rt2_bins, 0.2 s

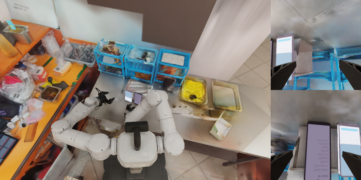R 422 -22 115, 80 -23 -56, 28 96 0, 89. L 532 215 119, 61 -59 -53, 69 72 1, 89. Camera -191 24 1314, 54 -3 -84, -4 -100 1

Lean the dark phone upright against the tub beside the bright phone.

0 123 128 128 128 130 128 0 128 128 128 128 128 128 0
